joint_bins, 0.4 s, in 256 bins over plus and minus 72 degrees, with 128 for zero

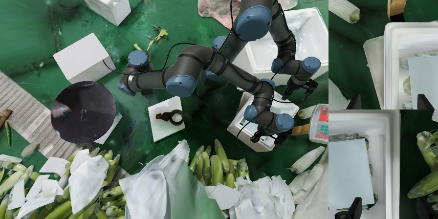R joints -32 -137 -63 -70 91 18, 524 344 307, 2 2 -100, 65 -76 0, 75. L joints -24 -95 -131 -33 85 25, 327 602 309, 17 13 -98, 65 -76 1, 76. Camera 620 -190 1453, -28 3 -96, 18 98 -2

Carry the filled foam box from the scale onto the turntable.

128 123 123 138 128 128 219 127 115 124 145 128 127 219
